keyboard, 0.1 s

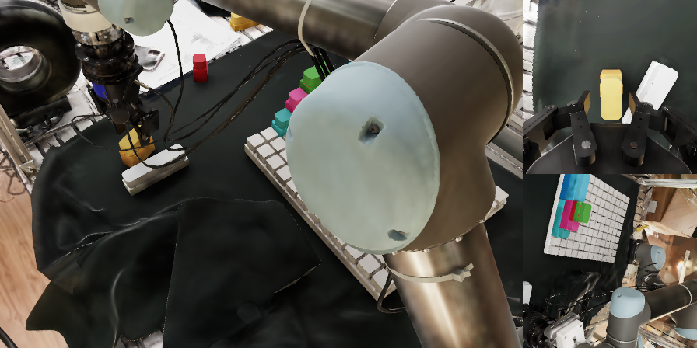R -234 653 580, 0 100 0, 86 0 -51, 56. Camera 716, 1 80 60, 100 -2 0

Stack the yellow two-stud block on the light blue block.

> f2 x1
